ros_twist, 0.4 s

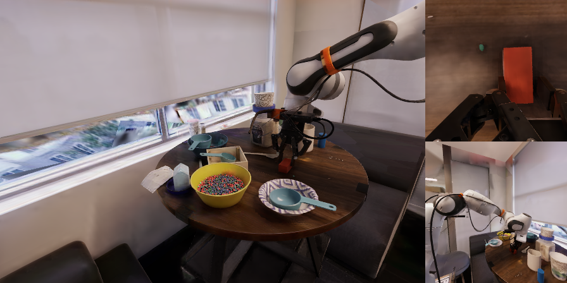R 605 -15 23, -4 33 -94, 100 9 -1, 41. Camera 299 618 392, 68 -63 -38, -70 -71 -8

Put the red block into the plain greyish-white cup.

twist: {linear: {x: -0.001, y: 0.001, z: -0.001}, angular: {x: 0.01, y: 0.00, z: 0.01}}
gripper: {position: 0.000}
